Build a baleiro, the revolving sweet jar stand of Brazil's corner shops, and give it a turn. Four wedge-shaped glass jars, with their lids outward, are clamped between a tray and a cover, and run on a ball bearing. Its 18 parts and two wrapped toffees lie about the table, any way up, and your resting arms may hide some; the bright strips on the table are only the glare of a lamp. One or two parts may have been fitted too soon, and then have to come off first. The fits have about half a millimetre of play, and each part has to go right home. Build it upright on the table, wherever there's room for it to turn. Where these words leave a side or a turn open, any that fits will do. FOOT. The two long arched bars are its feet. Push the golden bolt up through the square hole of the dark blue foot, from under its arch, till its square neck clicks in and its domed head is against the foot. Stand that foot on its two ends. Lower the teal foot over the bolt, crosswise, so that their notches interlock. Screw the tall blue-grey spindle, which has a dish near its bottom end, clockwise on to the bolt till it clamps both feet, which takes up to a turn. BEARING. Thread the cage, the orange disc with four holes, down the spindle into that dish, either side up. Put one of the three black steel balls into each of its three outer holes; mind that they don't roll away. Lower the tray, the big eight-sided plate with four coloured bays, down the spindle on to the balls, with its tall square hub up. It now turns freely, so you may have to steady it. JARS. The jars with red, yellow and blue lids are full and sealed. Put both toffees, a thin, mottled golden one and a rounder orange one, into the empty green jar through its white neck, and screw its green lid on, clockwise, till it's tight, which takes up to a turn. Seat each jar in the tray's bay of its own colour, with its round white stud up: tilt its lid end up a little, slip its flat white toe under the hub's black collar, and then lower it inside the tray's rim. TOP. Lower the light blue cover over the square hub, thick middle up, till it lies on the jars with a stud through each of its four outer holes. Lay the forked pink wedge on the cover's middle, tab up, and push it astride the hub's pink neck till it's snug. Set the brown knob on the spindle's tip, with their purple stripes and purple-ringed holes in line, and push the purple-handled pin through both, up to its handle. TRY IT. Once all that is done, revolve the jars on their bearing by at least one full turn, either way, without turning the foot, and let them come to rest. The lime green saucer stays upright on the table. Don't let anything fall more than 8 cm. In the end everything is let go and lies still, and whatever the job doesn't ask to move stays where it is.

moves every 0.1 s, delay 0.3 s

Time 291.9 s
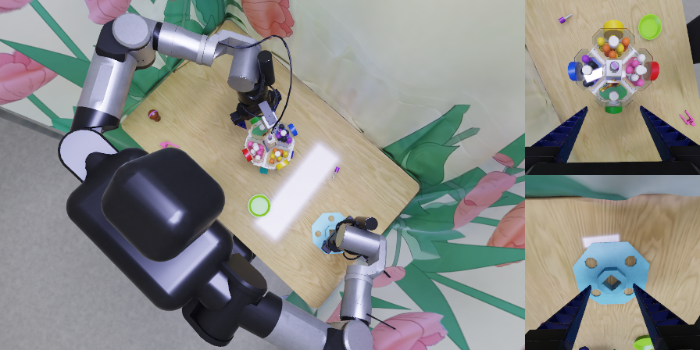C583 R565804237500600501432501427079e546700182 L498767328514595474414498449100e428683351

R501506500
R501504500
hold
hold
hold
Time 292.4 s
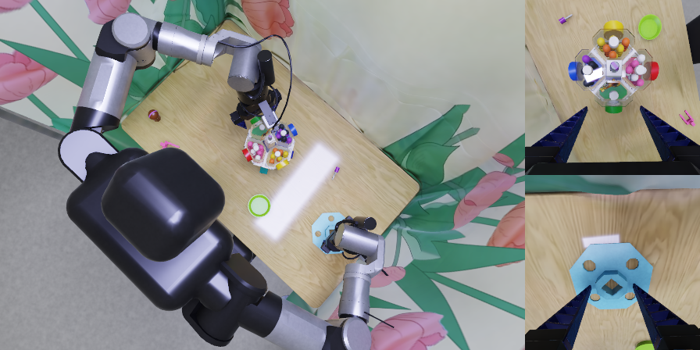C583 R565807237500600501432501427079e546702183 L498767328514595473414498449100e428683351

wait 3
R500500500500500500460 L500500500500500500460
R500500500500500500460 L500500500500500500460
R500500500500500500460 L500500500500500500460
R500500500500500500460 L500500500500500500469
R500500500500500500460 L500500500500500500482
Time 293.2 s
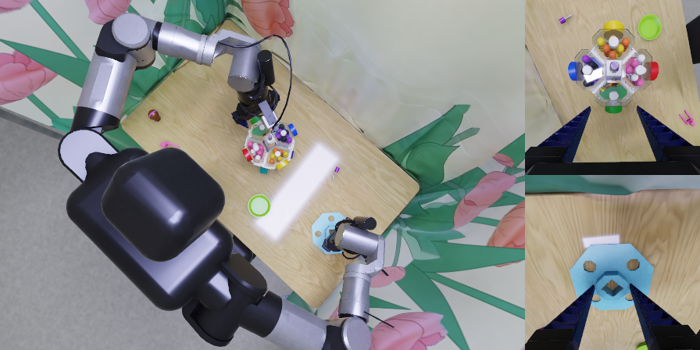C583 R565807237501600501432501427054e546702183 L498767328514595473414498449069e428683351

R500500500500500500460 L500500500500500500493
hold
hold
hold
R500489500 L485498497503497503500
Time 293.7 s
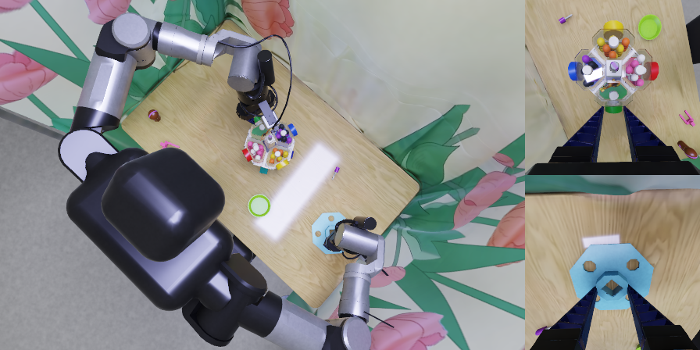C583 R565807237501600501432501427054e546701182 L498767328514595473414498449039e427682351

R499478500 L470496495505494506500
R500473501 L465495493506494507500
R497471505 L465495493507494508500
R495468509501498500490 L464495493507494508500
R494467511 L466495494507494507500
R493468512500498500490 L467496494506495507500
R491467514500497500490 L468497494506495507500e493498501
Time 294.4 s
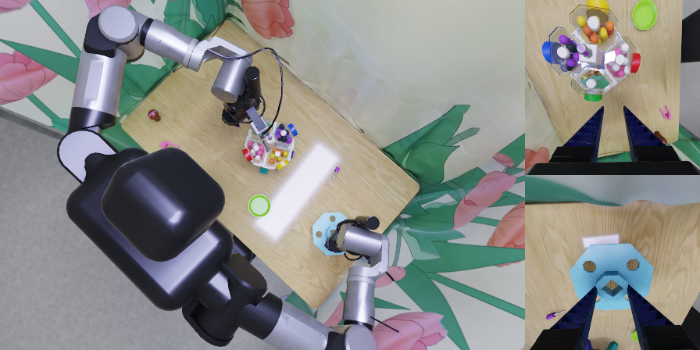C583 R563793238500600501433501426054e548694181 L480764325503599486423493436039e422677352

R490466517 L467498495507494507500e493500501
R493477511 L478499495504496504500
R493477511500498500490e501498503 L479499496504497504500
R491471512500497500490e502497504 L472500496505494506500
R490466518501497500490 L467500495506494507500
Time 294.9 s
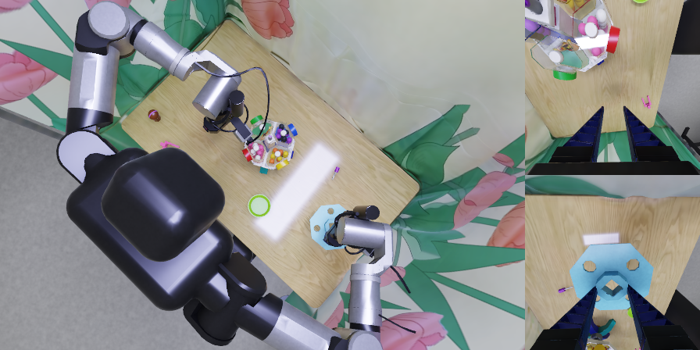C583 R559780244500600501435501424054e549688182 L467763323494600495430492429039e419674353

R493477511 L478500497504497505500
R494477511501498499490 L478500496504497505500
R490472513500497500490 L472501496506494506500
R490466516501497500490 L467501495506494507500
R493477512 L478501496504496505500
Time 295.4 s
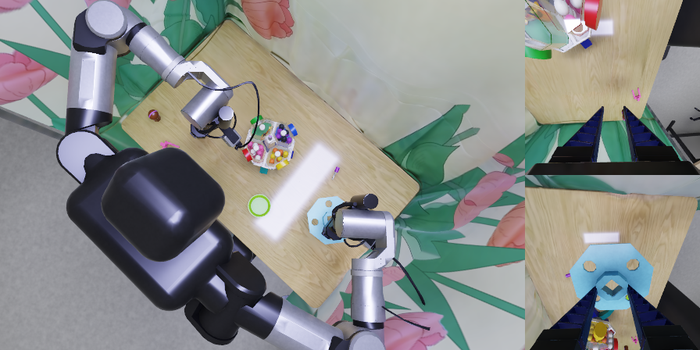C583 R555767249499600500438500422054e551686185 L454763321484599502439492422039e418674353

R492478512500498499490 L479507496504497505500
R488473514500497500490 L474513495505495505500
R487469518501496500490 L468516494505494507500
R493479512 L478511496503497505500
R489486517500497500490 L481515496503498504500
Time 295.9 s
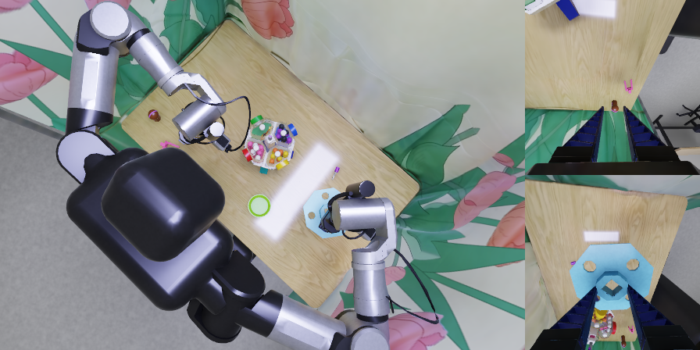C583 R549752257499600500442500419054e553684192 L439767319473596510449495414039e420676353

R482489523500496500490e506495527 L479522496504496505500
R478488529500495500490e505492532 L473526494504495506500
R487492518500497499490 L483517497503497504500
R487497518500496500490 L483517497502497504500
R482500523500496500490 L481522498504496504500
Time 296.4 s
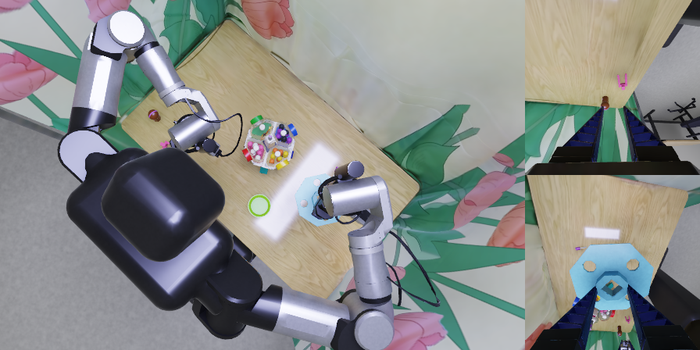C583 R543746267499600501446500416054e555683202 L430776317465593514455497411039e423683352

R478499529500495500490e500495534 L474526496504495506500
R486499519500497500490e500488522 L482518497503497504500
R487500519500497500490 L484518499502497503500e493522497
R482501524499496500490 L482523500503497503500e489527496
R478500529499495500490 L477527498503496504500
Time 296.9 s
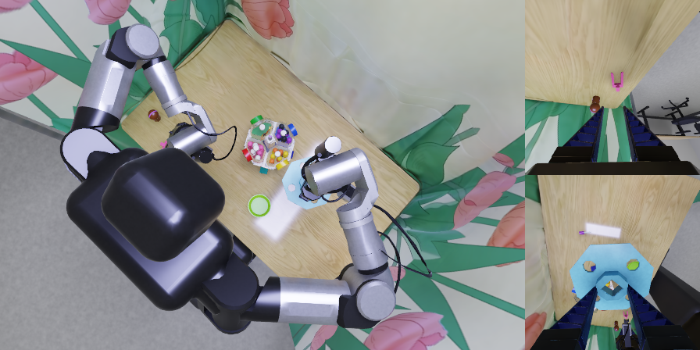C583 R534745278499600501453501412054e555683216 L421785315458589517460498408039e424693351

R486499519500497500490e496490522 L483519498502497503500
R486500519500497500490e495487520 L492508499
R484502524500496499490 L499502500
R479503529500495500490 Le494505500
R486501519 Le493506499
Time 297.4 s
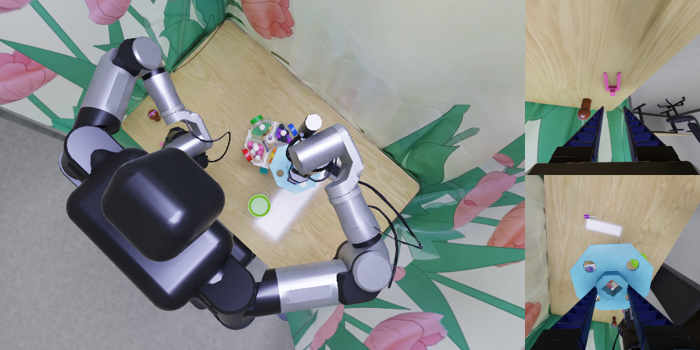C583 R526745289499600500459500409054e553681229 L414794315454587518464500407039e421702349

R486502519500497500490
R483504525500496500490e487492527
R481504526500496500490e485491528
R488502519499498499490
R490505515499498500490
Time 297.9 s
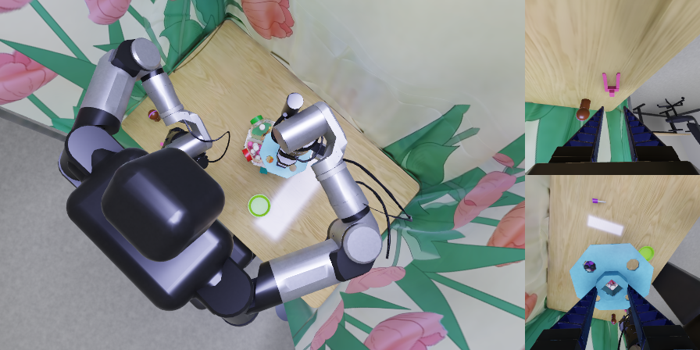C583 R516747302498600501466500406054e548681242 L414795314454587518465501406039e420704349

R492507513
R493507511500498500490
R493505509
R495504507e495495506
R496503505e497494505
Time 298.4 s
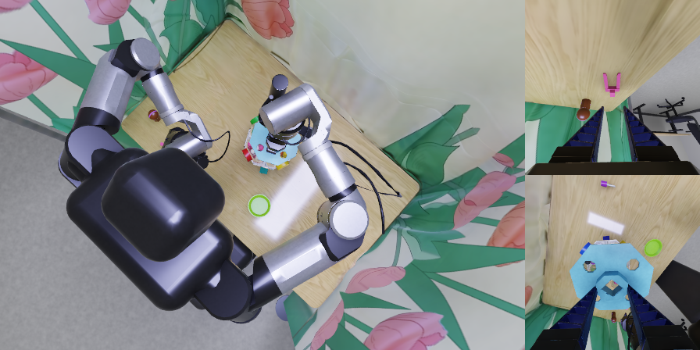C583 R510750310499600500470500404054e542679252 L413795314454587518465501406039e419704349

R498502504500499500490
R496503504
R496503504
R497502504
R498501504
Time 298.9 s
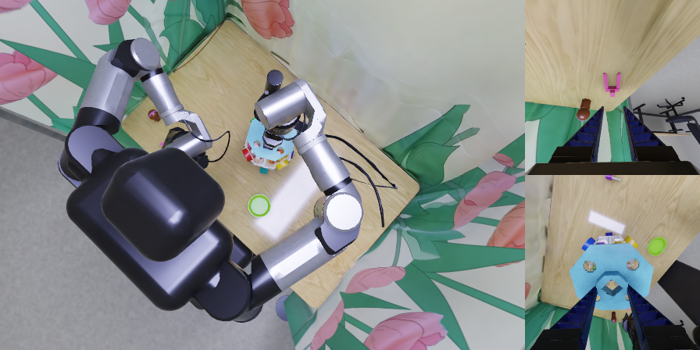C583 R508752313499600500472500404054e540679254 L413795314454587518465501406039e419704349

R499501502
hold
hold
hold
hold
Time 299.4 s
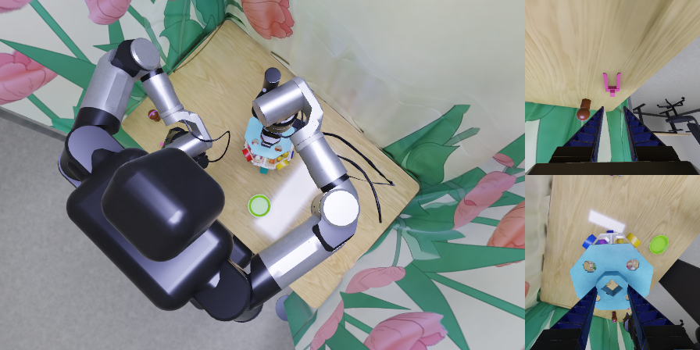C583 R507752314499600500472500404054e539680255 L413795315454587518465501406039e419704349

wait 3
R501504498501499499490
R501507496501499498490
R501513496
R500516499
R500511499
R499509499
R500509500
R500510499
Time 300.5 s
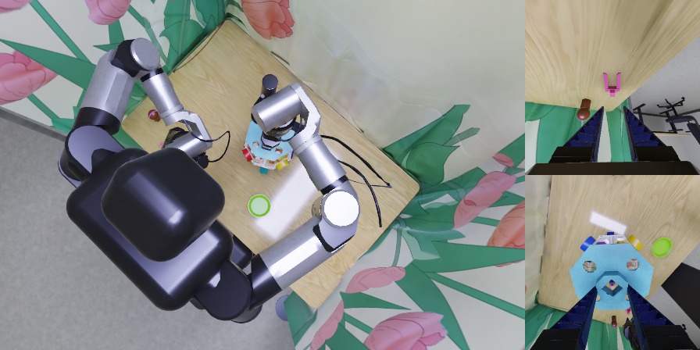C583 R508758313500600501472501404054e540682255 L413795315454587518465501406039e419704349

R500508500
R499505499
R499504500
R500505500
R500504500
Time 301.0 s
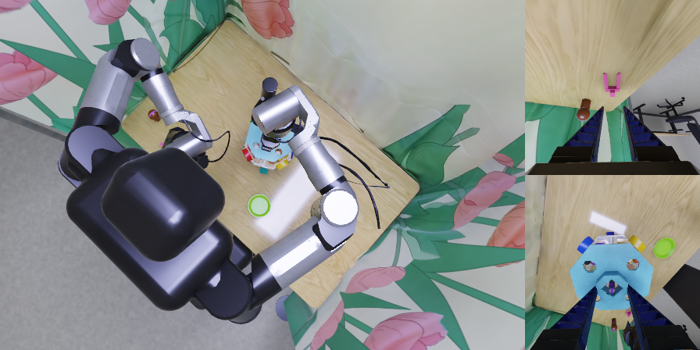C583 R508761313500600501472501404054e540684255 L413795315454587518465501406039e419704349

R500505499
R500506500
R500504499
hold
hold
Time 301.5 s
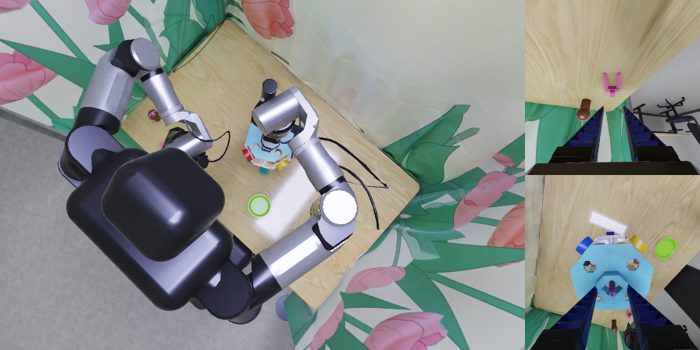C583 R508763313500600501472501404054e540685255 L413795315454587518465501406039e419704349

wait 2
R500505500
R500510500
R500508500
R500506500
R500506500
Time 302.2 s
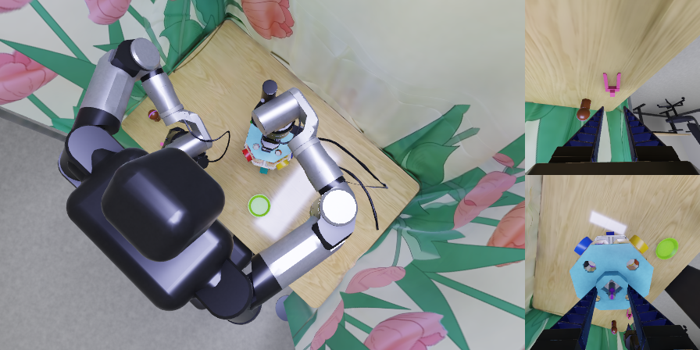C583 R508766313500600501472501404054e540686255 L413795315454587518465501406039e419704349

R500507500
R500506500
R500506500
R500506500
R500506500
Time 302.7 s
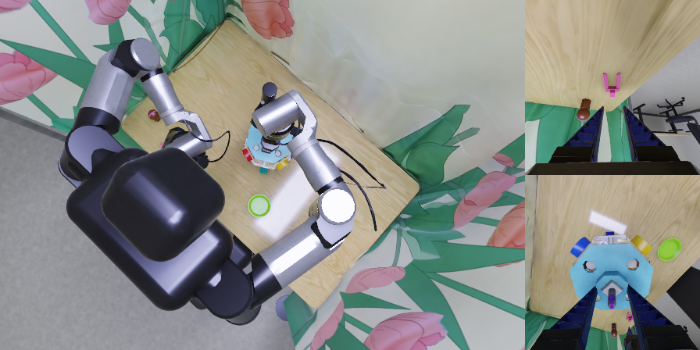C583 R508768313500600501472501404054e539688255 L413795315454587518465501406039e419704349

R500504500
hold
hold
hold
R500500500500500500524
